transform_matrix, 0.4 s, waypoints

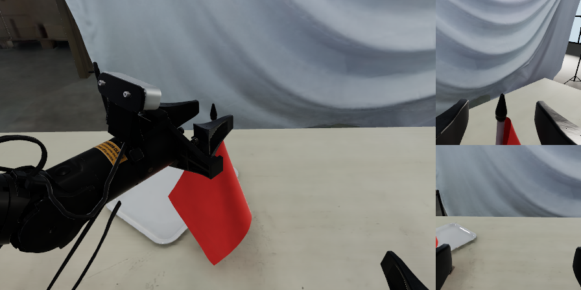R 184 -266 220, 99 12 -9, 11 -99 -6, 100. L 365 -30 278, 75 -66 -1, -66 -75 -1, 56. Camera 20 -52 482, 81 2 -59, 1 -100 -1
right matrix: 0.100 0.112 0.989 0.184 -0.045 -0.992 0.116 -0.266 0.994 -0.056 -0.095 0.220; gripper: 0.100
left matrix: 0.006 -0.663 0.748 0.365 -0.013 -0.748 -0.663 -0.030 1.000 -0.006 -0.013 0.278; gripper: 0.056

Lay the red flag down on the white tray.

left matrix: 0.021 -0.664 0.748 0.375 -0.024 -0.748 -0.663 -0.038 0.999 -0.004 -0.032 0.274; gripper: 0.055
